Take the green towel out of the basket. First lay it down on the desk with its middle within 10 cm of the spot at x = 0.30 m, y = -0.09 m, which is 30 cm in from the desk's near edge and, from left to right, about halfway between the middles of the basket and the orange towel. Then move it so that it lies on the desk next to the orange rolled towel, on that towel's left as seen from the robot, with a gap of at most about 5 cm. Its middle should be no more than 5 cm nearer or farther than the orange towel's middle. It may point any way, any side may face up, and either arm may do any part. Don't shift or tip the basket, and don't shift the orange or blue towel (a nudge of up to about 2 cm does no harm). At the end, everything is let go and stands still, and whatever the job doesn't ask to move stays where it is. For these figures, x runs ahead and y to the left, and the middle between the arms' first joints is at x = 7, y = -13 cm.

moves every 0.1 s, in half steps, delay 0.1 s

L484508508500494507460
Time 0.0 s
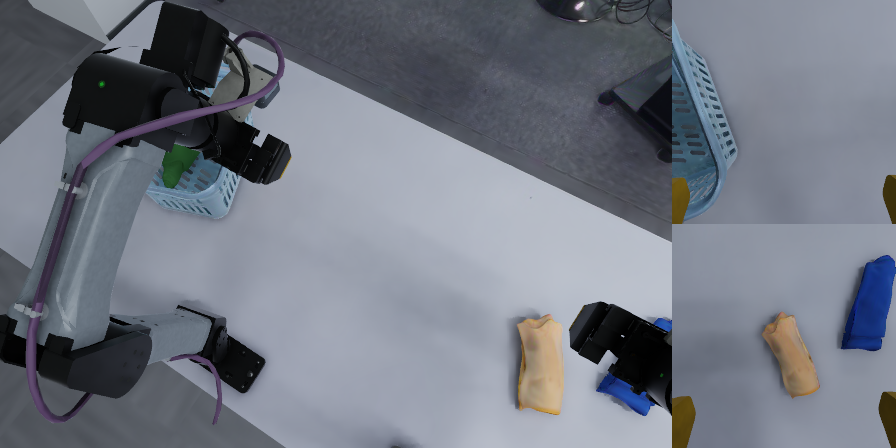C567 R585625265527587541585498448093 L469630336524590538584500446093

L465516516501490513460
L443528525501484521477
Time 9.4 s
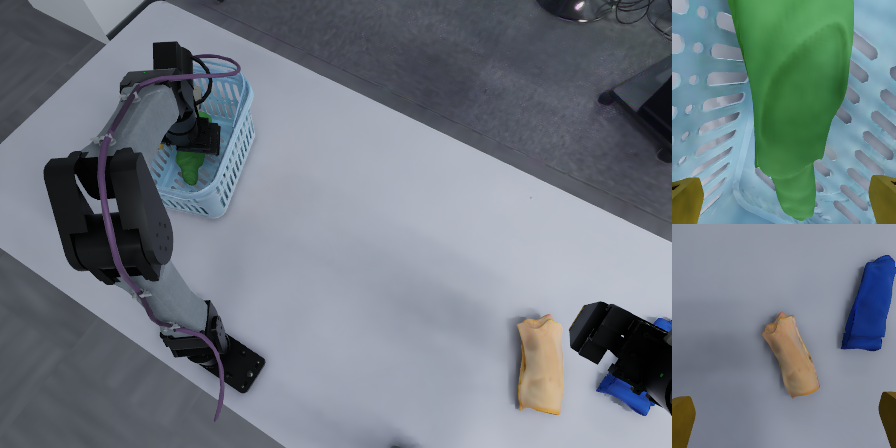C567 R585625265527587541585498448093 L424680369474594523596526503079

L496548535506514517500
L494544529505514516500
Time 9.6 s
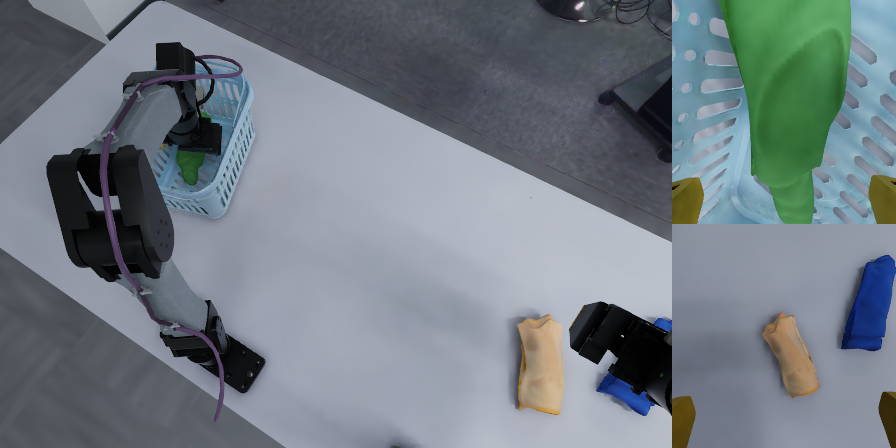C567 R585625265527587541585498448093 L425682371472593525596528502079

L494546525502514515500
L493540523504512511500
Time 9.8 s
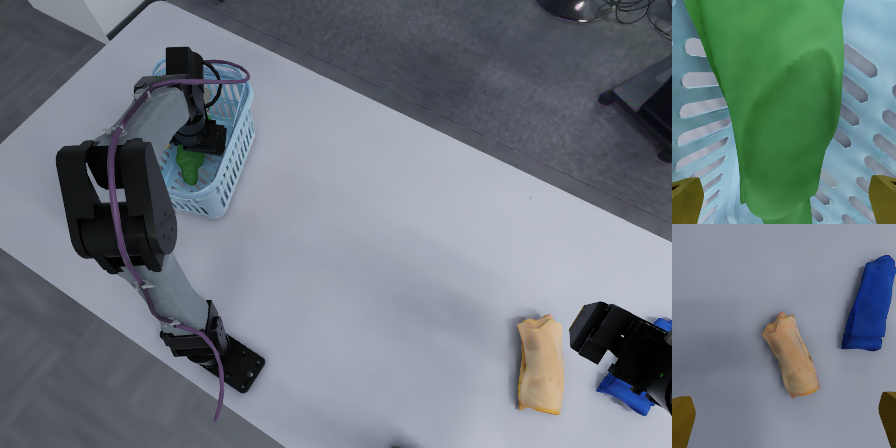C567 R585625265527587541585498448093 L425686373470592526595531499079

L494540522503510510500
L500540516501508502500
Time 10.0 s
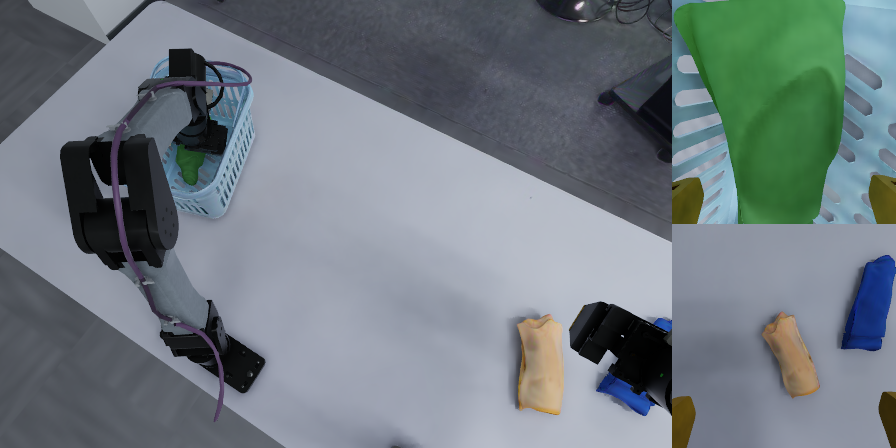C567 R585625265527587541585498448093 L425689375469591527595533498079

L503536512501504495500
L503530510502502492500
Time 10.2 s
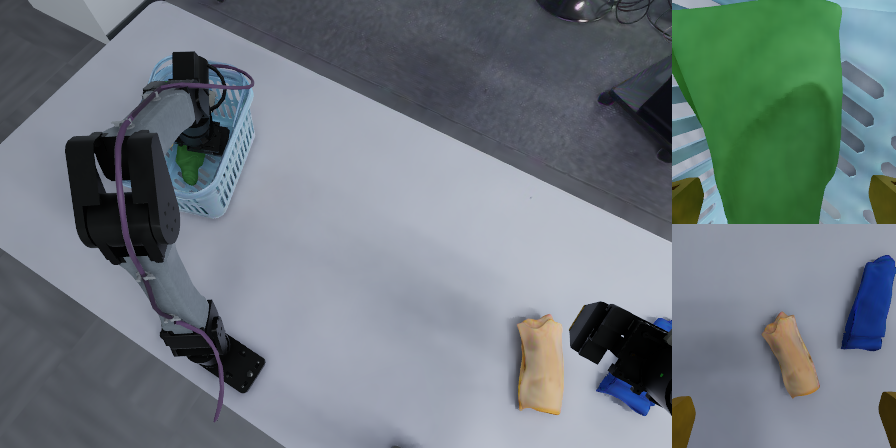C567 R585625265527587541585498448093 L425690376469591527595533497079

L506526510502500487500
L505522509502500487500
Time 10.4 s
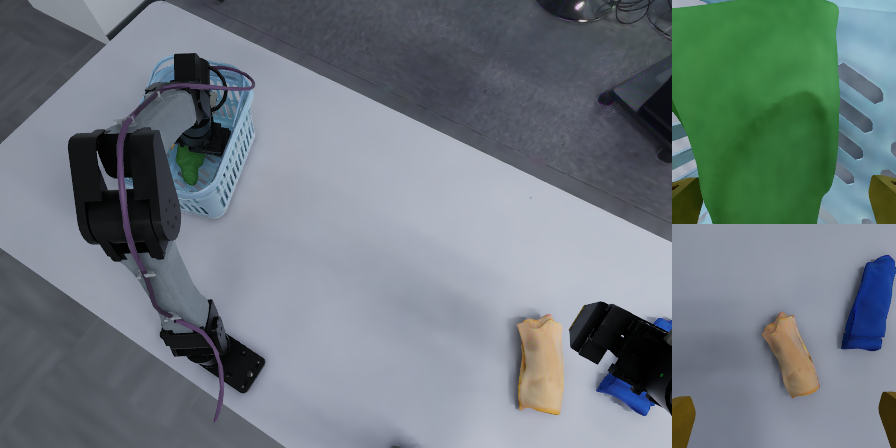C567 R585625265527587541585498448093 L425692376470592527595531497079

L508522509502500485500
L510518513504498484500
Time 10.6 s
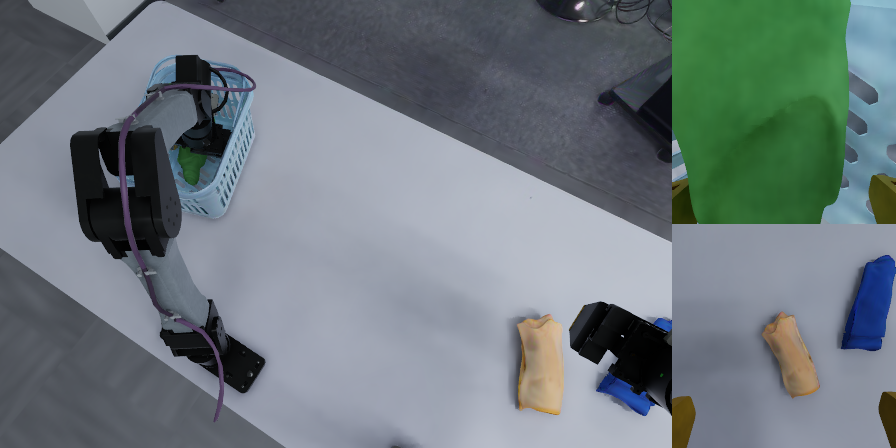C567 R585625265527587541585498448093 L426693376473593525595529496079

L508516516506498483500
L504512514506498487500
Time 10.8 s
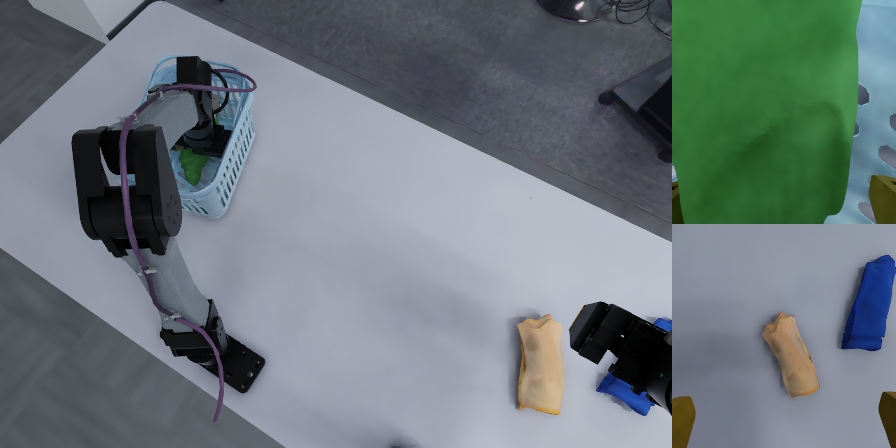C567 R585625265527587541585498448093 L427695376475594525596527496079

L499506514505498490500
L497502514508498493495
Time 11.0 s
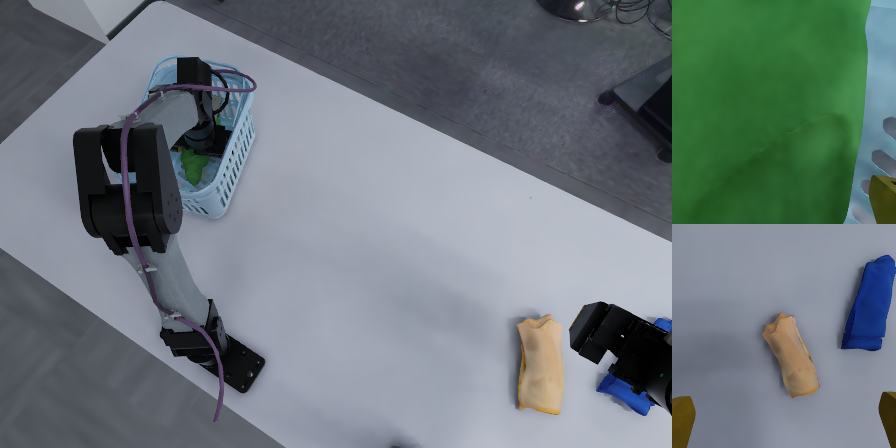C567 R585625265527587541585498448093 L428695377477594525597525496079

L496502512508498493495
L495502510506498494492
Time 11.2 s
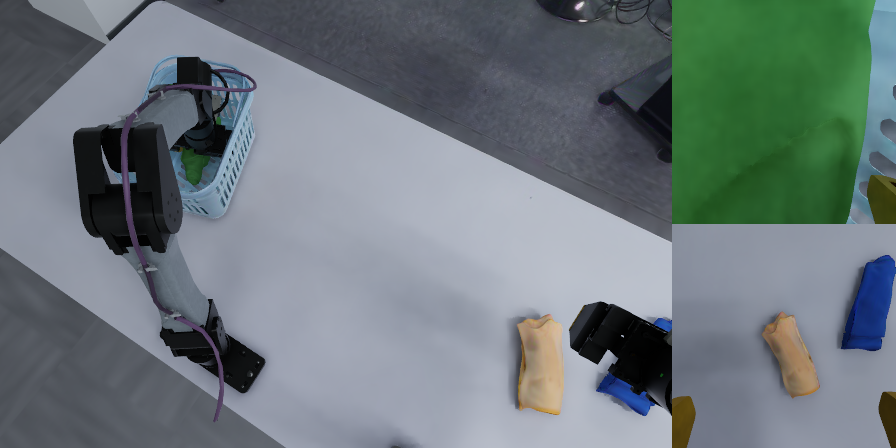C567 R585625265527587541585498448093 L428695377477594525597525496075

L495502510506498494492
L495502508504498495492
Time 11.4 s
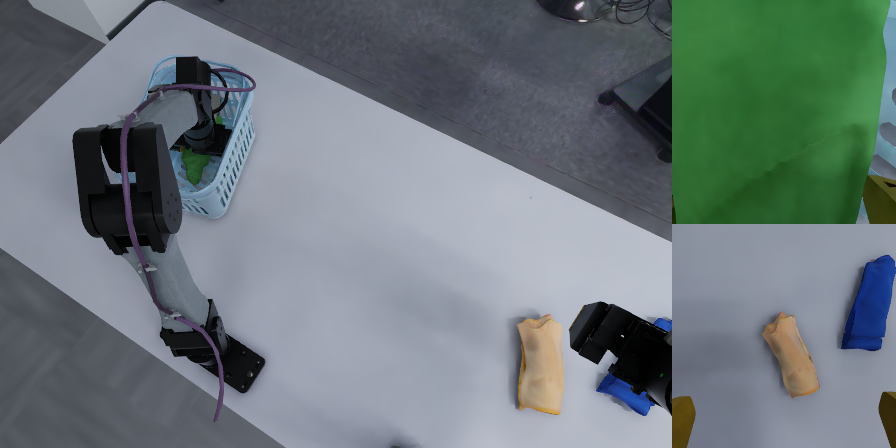C567 R585625265527587541585498448093 L427695378478594526597524497069

L499502505503498498492
L499502503502500499492
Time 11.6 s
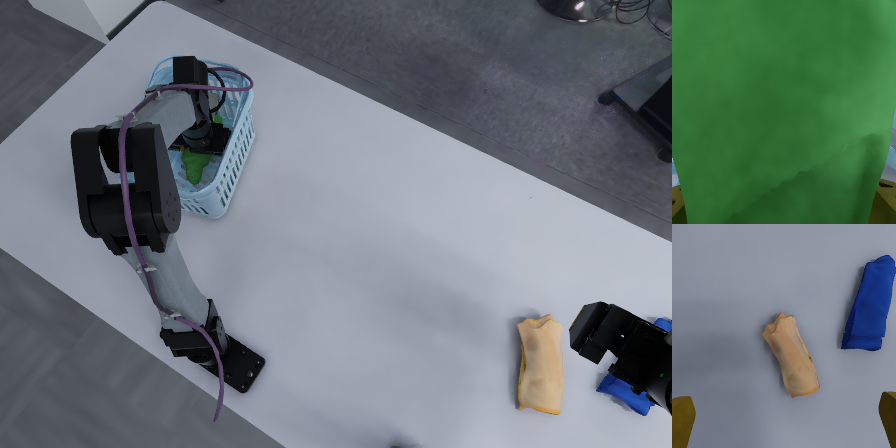C567 R585625265527587541585498448093 L427695378478594527597523498063

L500502500500500500492
L501504497500500500492
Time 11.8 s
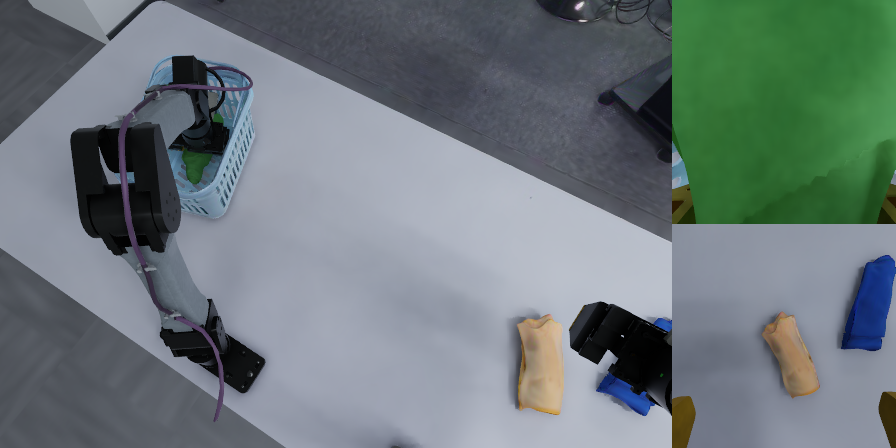C567 R585625265527587541585498448093 L427695379478594528597523498058

L500504496498500501492
L500504496498500501492
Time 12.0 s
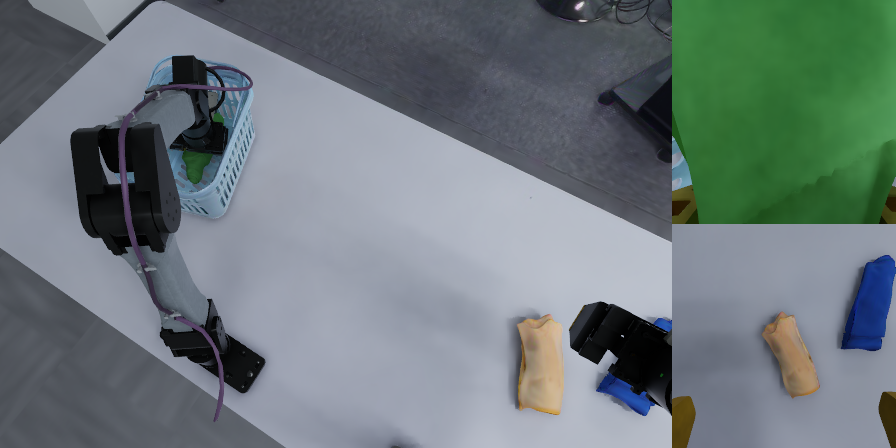C567 R585625265527587541585498448093 L427695379479594528597523498054

L500504496497500499492
L500504496497500499492
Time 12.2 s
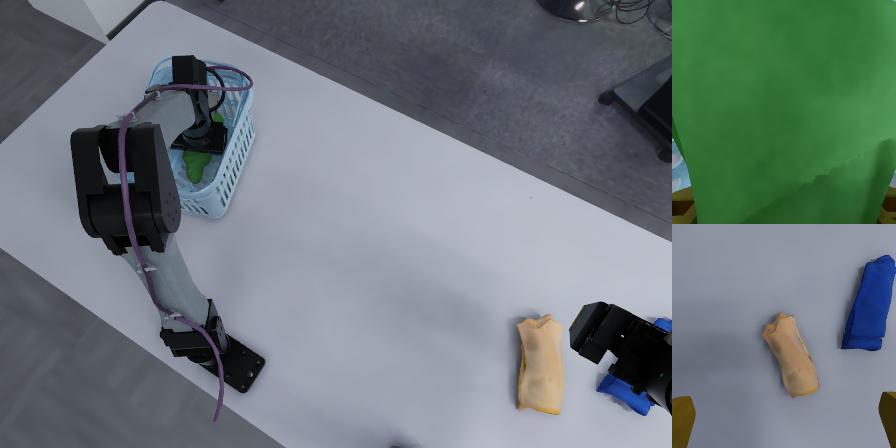C567 R585625265527587541585498448093 L427695379479594528597523498052

L500504496497500499495
L500504496498500501495
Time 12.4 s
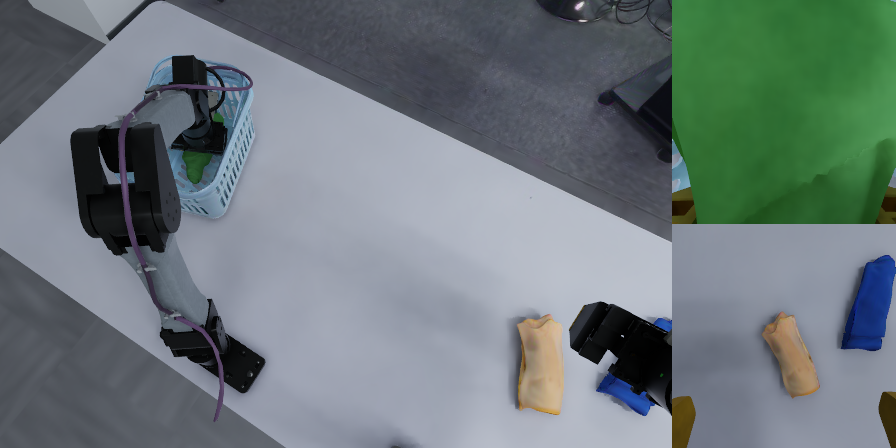C567 R585625265527587541585498448093 L427695379479594528597523498052

L500504496498500501506
L500504496
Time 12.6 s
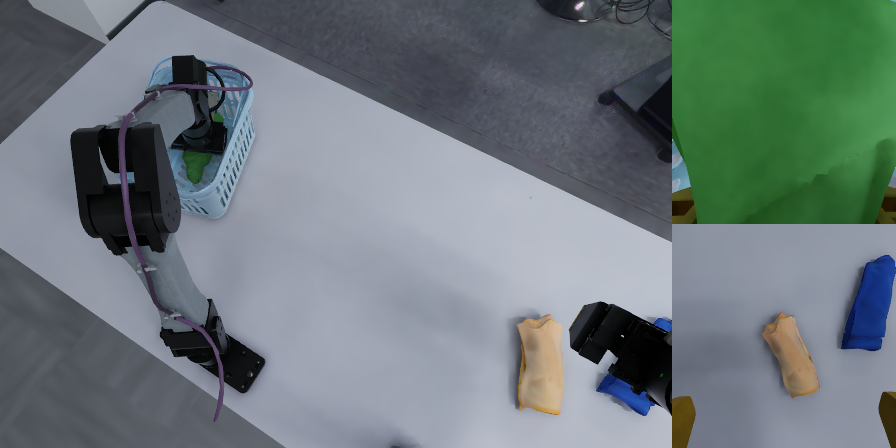C567 R585625265527587541585498448093 L427695379479594528597523498052

L500504496
L500504496
L500504496
L500504496
L500504496
L500504496
L500504496
L500504496
L500504496
L502484492
L504466488
L510420478
L516374472
L520330467503510493500
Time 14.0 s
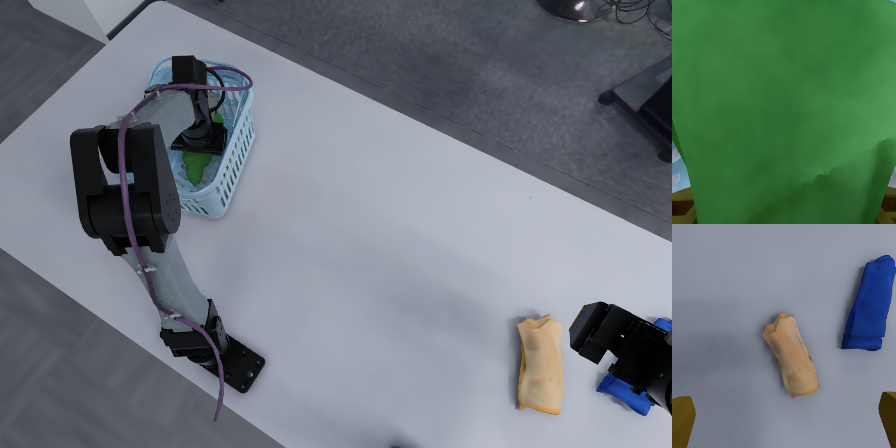C567 R585625265527587541585498448093 L427693375479595523598522497051

L515342486510510494500
L521334485514522489500
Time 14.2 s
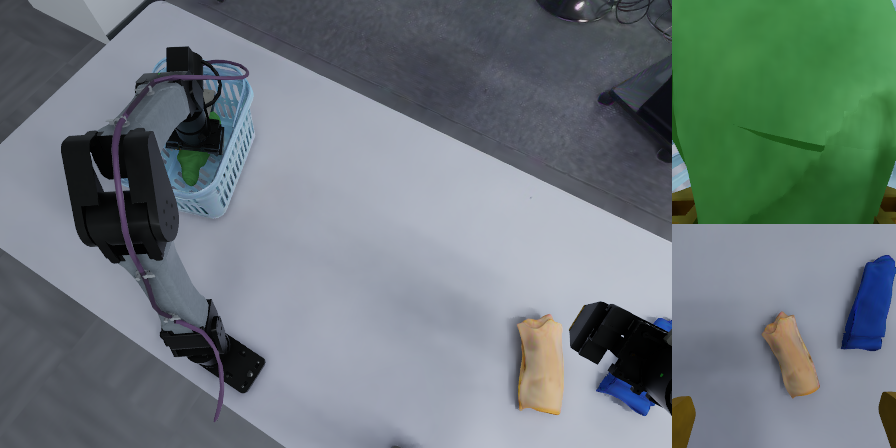C567 R585625265527587541585498448093 L428682375481595525598521497051

L527340472510530485500
L533326462507538480500
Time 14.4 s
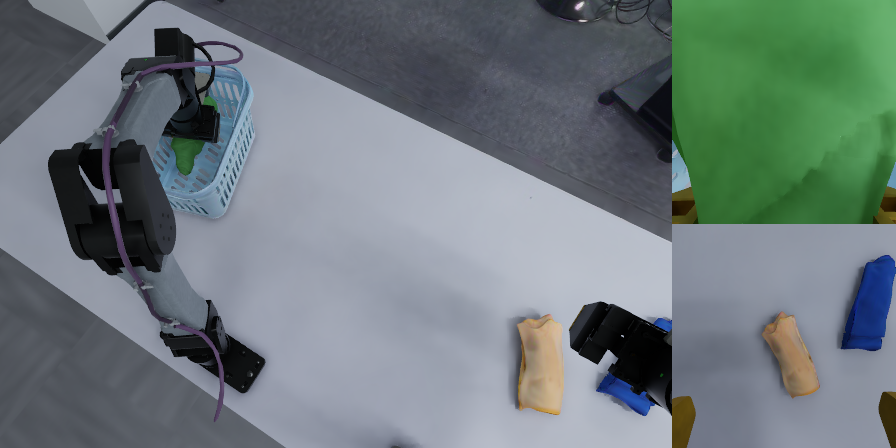C567 R585625265527587541585498448093 L430672373486595527598517491051

L524354469510530485500
L523350465511532484500
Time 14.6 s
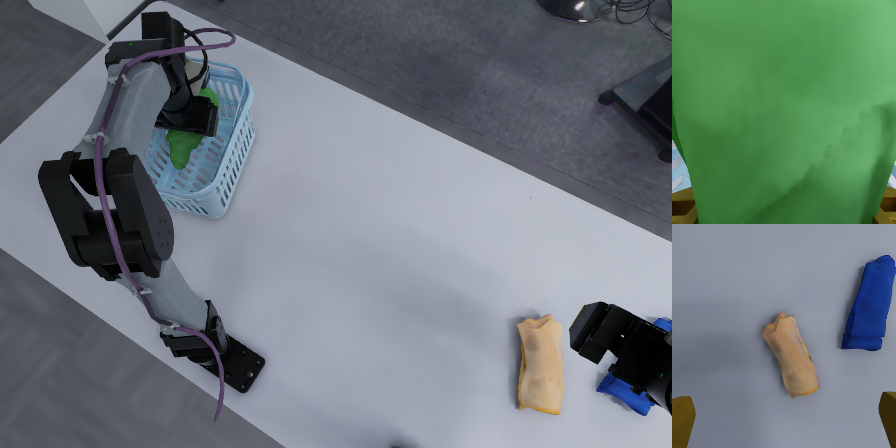C567 R585625265527587541585498448093 L430664373490595530598514487051

L528350453508536481500
L528356457508536481500
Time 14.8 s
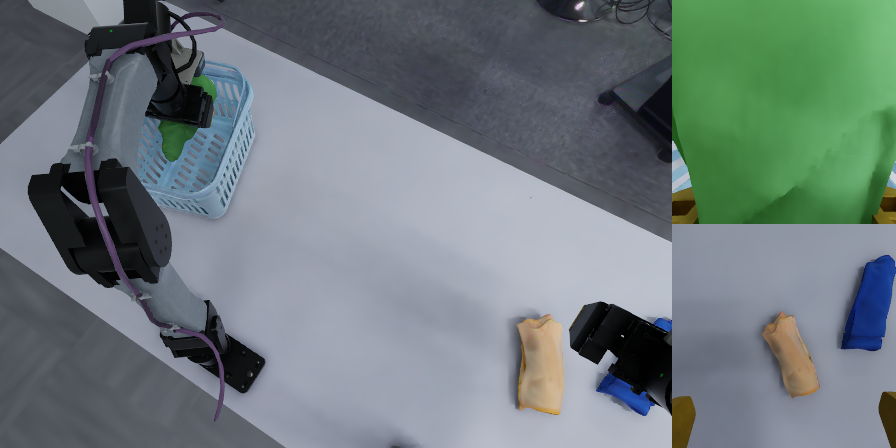C567 R585625265527587541585498448093 L432653371497595531597510479051

L526370461510530485500
L524418462504524488500
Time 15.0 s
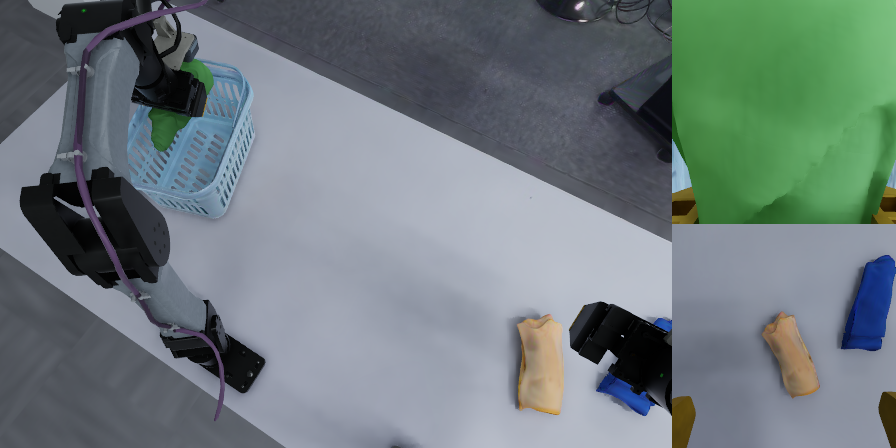C567 R585625265527587541585498448093 L432646371501594533597508475051

L522448466502518492500
L514462477504512495500
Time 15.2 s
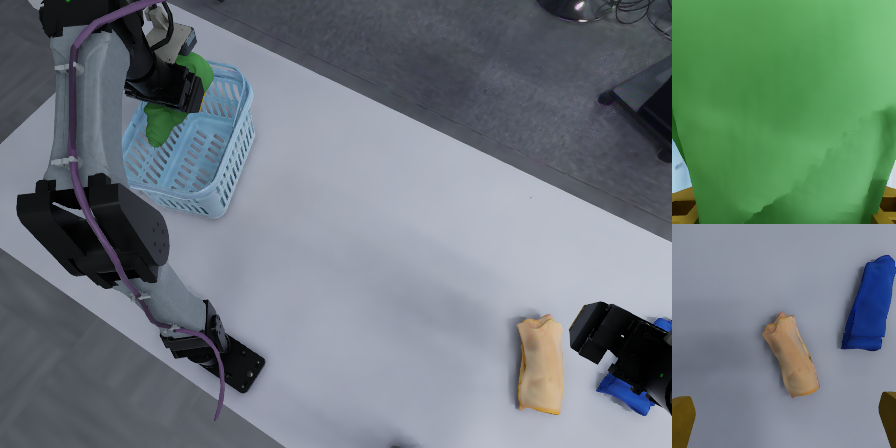C567 R585625265527587541585498448093 L433645368504595530596505471051

L512462486507508496500
L510460489508508498500
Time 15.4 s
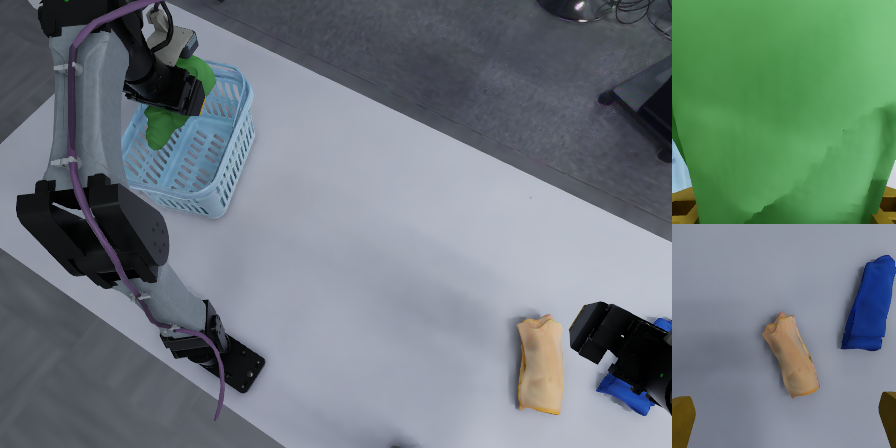C567 R585625265527587541585498448093 L434645368504595530596505471051

L509460492510508497500
L509462495511506498500
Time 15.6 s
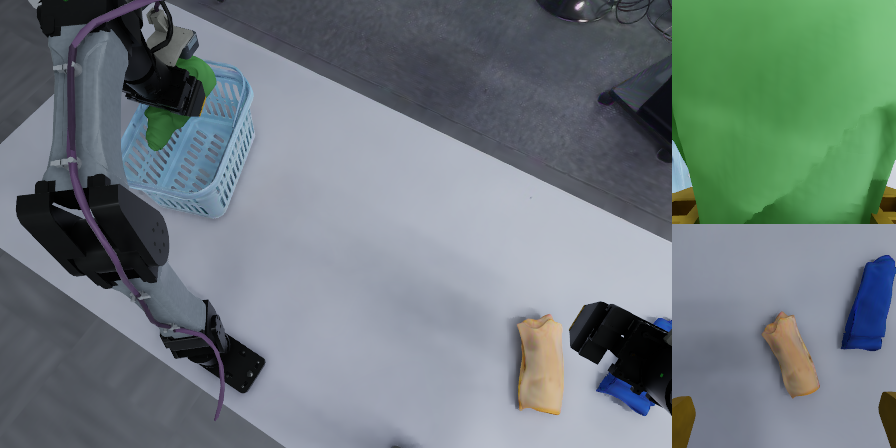C567 R585625265527587541585498448093 L434643367506595530595504469050

L504472495509504499500
L501478495507502500500
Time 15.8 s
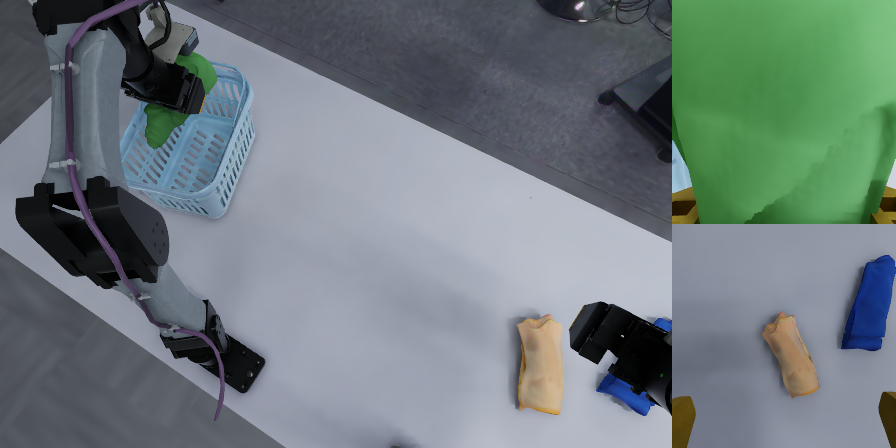C567 R585625265527587541585498448093 L435642367507595532595504468050

L500482496
L499490498
